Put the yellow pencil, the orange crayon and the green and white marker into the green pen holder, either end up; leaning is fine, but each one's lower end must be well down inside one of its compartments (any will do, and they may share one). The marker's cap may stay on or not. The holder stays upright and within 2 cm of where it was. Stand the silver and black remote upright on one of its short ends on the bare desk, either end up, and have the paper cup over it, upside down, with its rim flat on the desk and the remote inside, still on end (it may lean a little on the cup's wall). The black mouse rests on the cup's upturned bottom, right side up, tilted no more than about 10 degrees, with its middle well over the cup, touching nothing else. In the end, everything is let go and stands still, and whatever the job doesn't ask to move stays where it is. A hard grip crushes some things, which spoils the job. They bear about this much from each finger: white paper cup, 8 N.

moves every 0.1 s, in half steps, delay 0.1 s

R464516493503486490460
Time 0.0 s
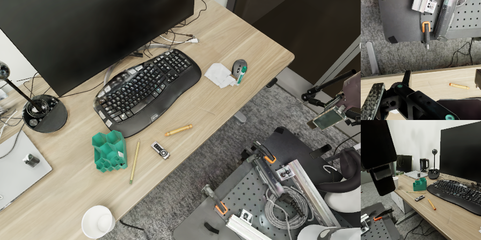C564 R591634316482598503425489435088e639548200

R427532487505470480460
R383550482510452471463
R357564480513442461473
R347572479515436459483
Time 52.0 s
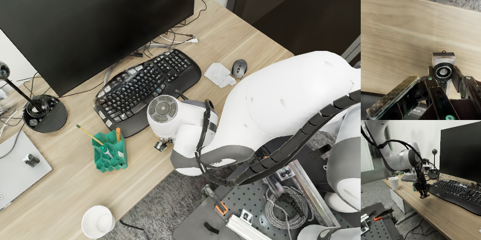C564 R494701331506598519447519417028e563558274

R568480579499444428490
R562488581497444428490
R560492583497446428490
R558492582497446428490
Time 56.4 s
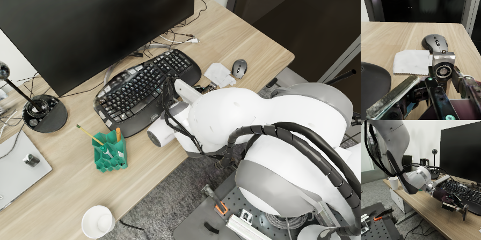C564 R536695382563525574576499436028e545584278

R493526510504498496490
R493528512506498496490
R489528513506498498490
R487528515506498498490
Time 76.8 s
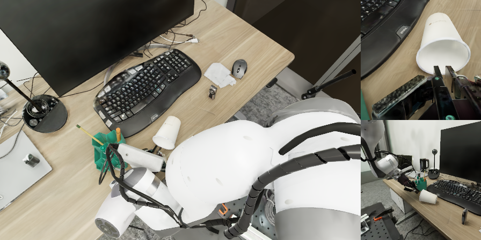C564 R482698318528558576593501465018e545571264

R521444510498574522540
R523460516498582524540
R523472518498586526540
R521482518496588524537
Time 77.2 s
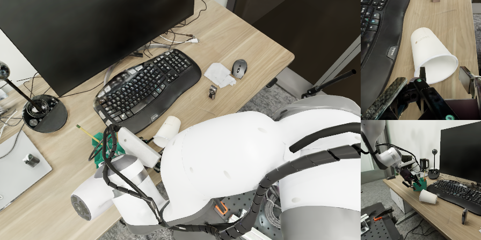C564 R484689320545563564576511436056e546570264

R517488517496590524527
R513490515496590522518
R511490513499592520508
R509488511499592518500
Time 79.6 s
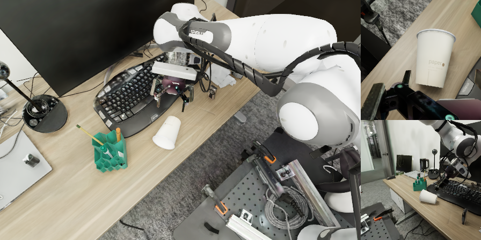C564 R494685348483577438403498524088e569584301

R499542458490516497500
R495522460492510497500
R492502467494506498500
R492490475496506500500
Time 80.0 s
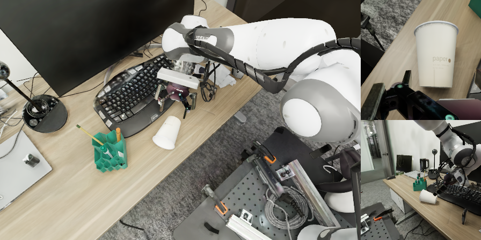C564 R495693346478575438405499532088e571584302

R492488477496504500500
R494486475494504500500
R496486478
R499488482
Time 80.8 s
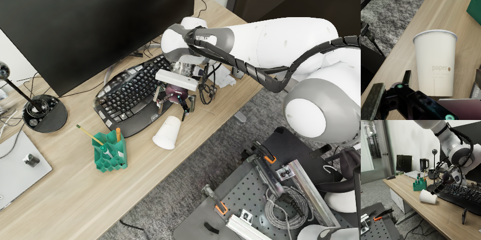C564 R494691343477574437406500534088e571582301

hold
hold
R500502504
R500502504
R500502504
R500502504
R500502504
R500502504
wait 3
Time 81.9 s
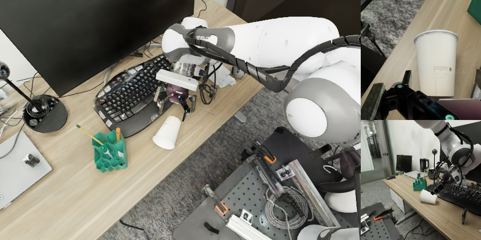C564 R494691343477574437406500534088e571582301

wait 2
R496506500
R494512500500502500500
R494514500
R494520498
R492522497502504500500
R492520497
R494520496
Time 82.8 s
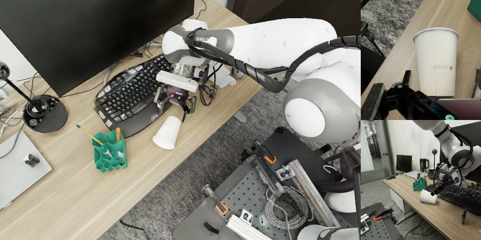C564 R494693343476574437406500535088e571583301

R496522494
R498520494
R499522492
R499522492
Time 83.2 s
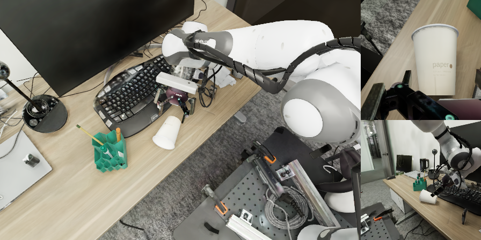C564 R493696343476574437407500536088e571584302

R499520492
R499522492
R501522492
R500520494
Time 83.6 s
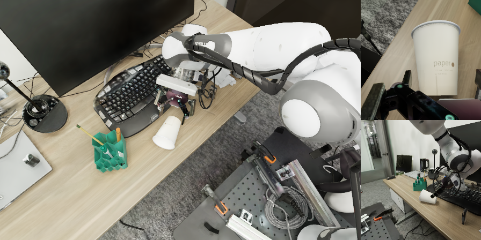C564 R494698343476574437407500536088e570585302

R500522494
R500522494
R500520494
R498516494
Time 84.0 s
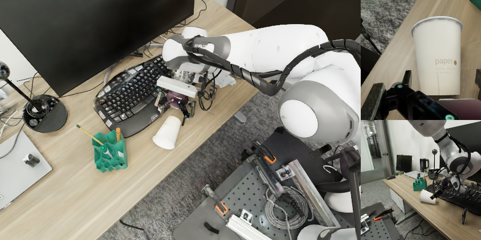C564 R494700343476574437407501537088e570586303

R498510494
R498508496
R498506496
R498506496502498502478
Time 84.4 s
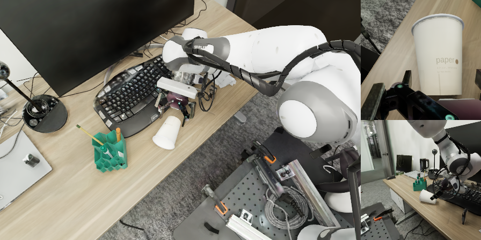C564 R494701343476574437407501537088e570586303

R498504496502498500478
R500504494500500500481
R500502496500500500491
R502504498
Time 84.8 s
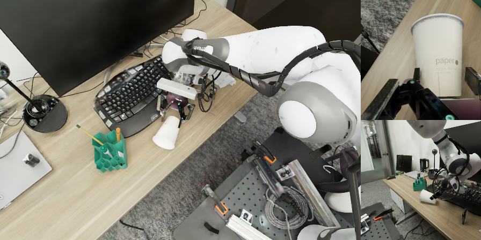C564 R493702342476574437407500536066e570586303

R502508500
R502510502
R502512502
R502514502
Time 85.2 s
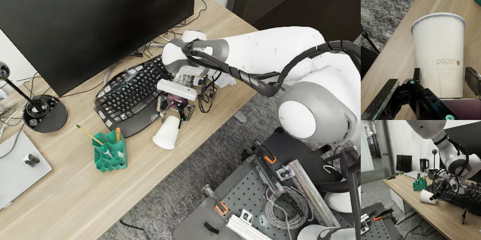C564 R493703342475574437407500536066e570586303

R502514502
R502514504
R500514504
R500514504
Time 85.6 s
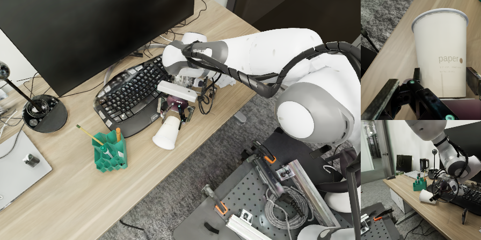C564 R494704341475574437407500536066e570587303

R500518504
R500522504
R500524504
R500528506
R500532506
R500500500
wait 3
R502466500
R502432502502502496500
R515408513513506487500
R530390522524512476500
R548398528535516464500
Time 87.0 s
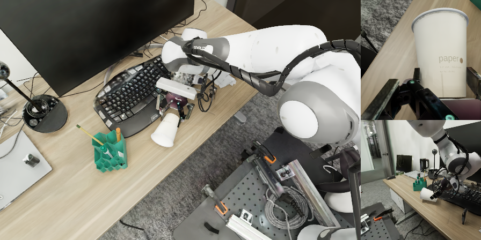C564 R493699343475576440407499538066e570583301

R562412529543516457500
R566426525545518453500
R569438523545518453500
R570442525545520453500
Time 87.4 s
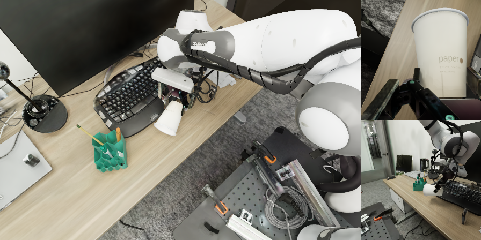C564 R498687350485589458411506545066e569570292

R570444529545520455500
R570444533545520457500
R570444535545520457500
R568446537547522459500
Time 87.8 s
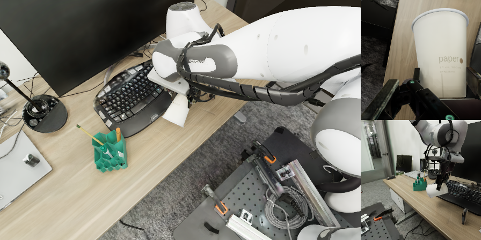C564 R505681355503598480417514554066e568561283

R567448539547522459500
R567450539547522459500
R567450541547520459500
R567452543547520459500
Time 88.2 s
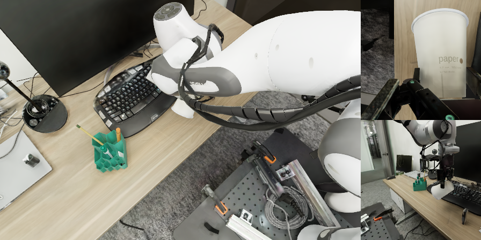C564 R513674361522598501426516565066e566557276

R567454545547520459500
R569456547547520459500
R571458547547522459500
R570462551547522457500
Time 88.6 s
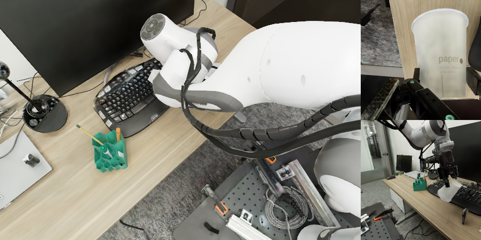C564 R521669368540589520434513574066e563557271

R568464555547522457500
R566468557549522455500
R564468563549520455500
R550490558545518461500
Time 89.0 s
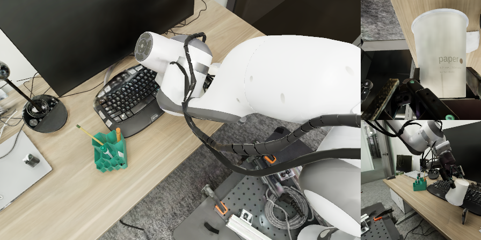C564 R531666373557575533443508582066e558559269

R536514553538514467500
R521514540526510476500
R510504533517506483500
R502486526513504489500
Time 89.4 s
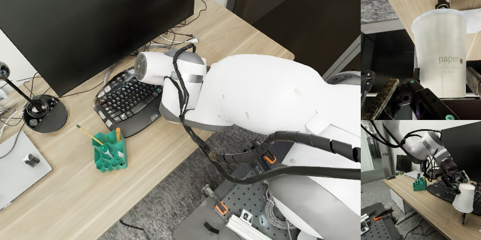C564 R537670378568562539448503586066e552565269

R498472522511504491500
R501468518511504493500
R501472516509504493500
R501480512506502494500
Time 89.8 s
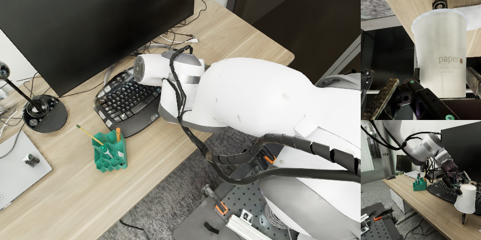C564 R537669379570559540449501586066e550568269

R499492508504502496500
R502500506
R502504502
R502504502
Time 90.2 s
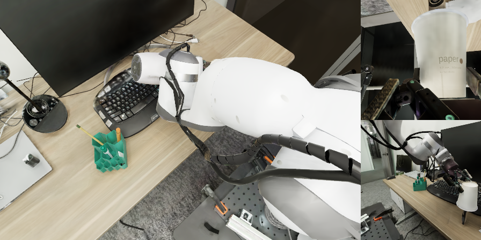C564 R537667381571557541450500587066e550568270

hold
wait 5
R498522500
R498544502
R498566502
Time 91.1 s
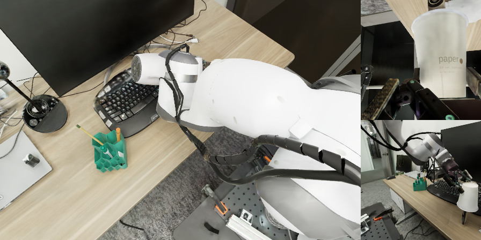C564 R537668381572556541450500587066e549570270

R496586504
R492596505
R489600507
R487596507
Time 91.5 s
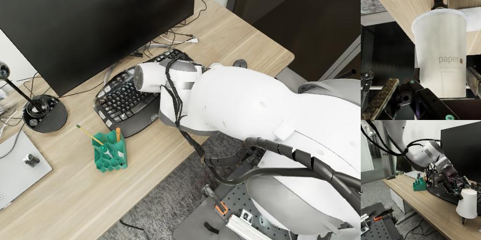C564 R538677381573555541450501587066e547574271

R487594507498500506500
R488578505498500506500
R488566503498500506500
R490554499497500508500
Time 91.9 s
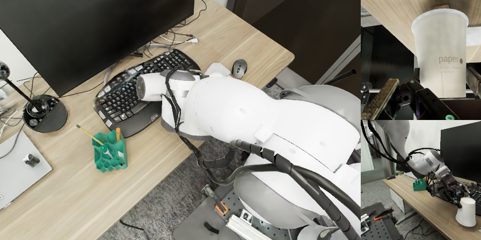C564 R538687381573554542450502586066e544581273

R490548497497500508500
R490536497497502508500
R490528497497502508500
R490522499497502508500
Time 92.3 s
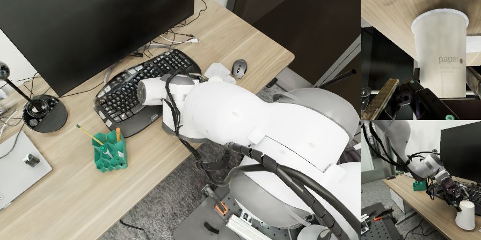C564 R538692381573554542449502586066e543583274

R490520499497502508500
R492520499497502508500
R492520499497502508500
R494518500497500508523
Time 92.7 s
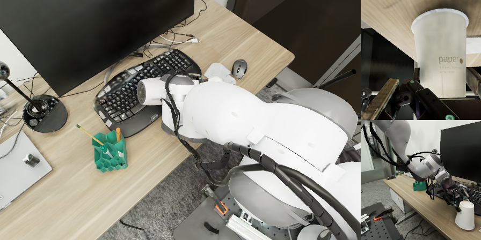C564 R538692381573555542450501586066e543584274

R496512500500500506523
R498506500500500502520
R498502498500500500510
R479482486
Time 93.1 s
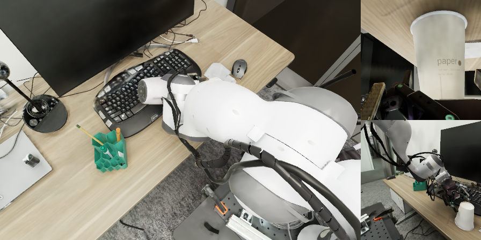C564 R537694381571557541450500587088e543584275

R462462477
R446442466
R439426457498500498500
R479430484485492509500
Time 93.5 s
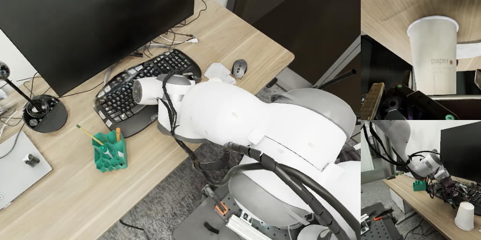C564 R531692380570558542449499586089e543583274

R523438518472484520500
R580454558458476533500
R620470585449470544500
R640480590442466550500
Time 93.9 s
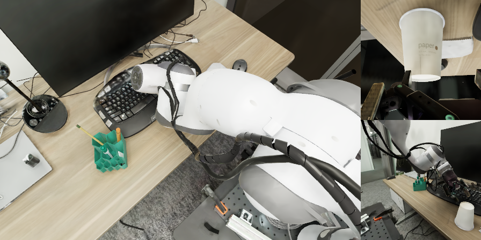C564 R530686385561568541443502582089e549577276

R640484584442462552500
R627486575442460552500
R611488570446458552500
R601490571448456552500
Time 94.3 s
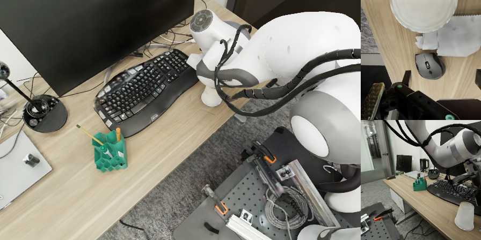C564 R553685403535590526430506571089e570568291

R594494583450456551500
R575514576457462541500
R555540566463466533500
R517578541474476520500
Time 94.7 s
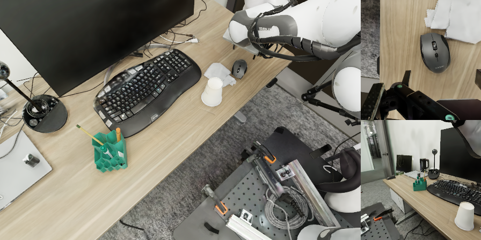C564 R571682416507599508418501558089e590570302

R488606521483482509500
R474590504490488501500
R470560496492490499500
R476526496496492498500
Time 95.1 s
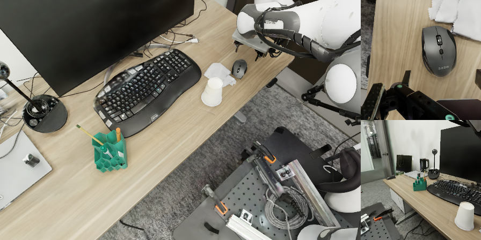C564 R574694420499600501415499553089e595581310

R486506497498492498500
R490500495498492498500
R491502491496492498500
R493504489496494498500
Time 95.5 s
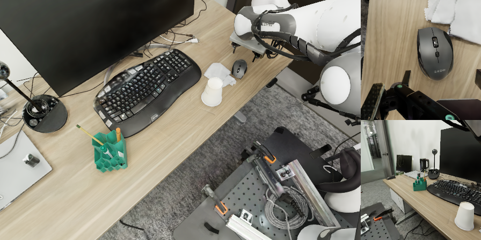C564 R572695421499600501414498552089e594583311

R497506490496496498500
R500506494
R504504496
R506502498
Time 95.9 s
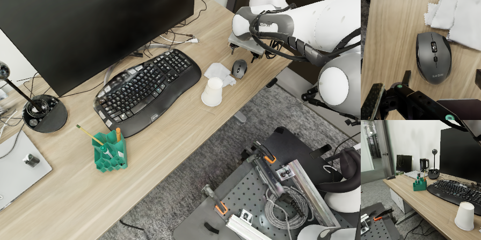C564 R571695419499600499413499549089e594583311

R504500500
hold
hold
hold
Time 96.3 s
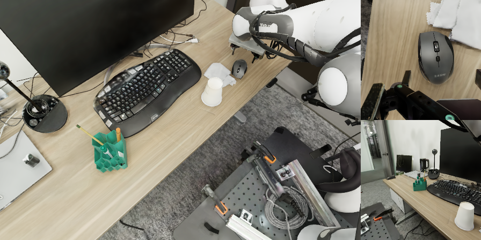C564 R572695419500600499413500549089e593584311

hold
R502520506500508500500
R503538512500516500500
R503560512500516498500
R501574512500514498500
R497570510502510498500
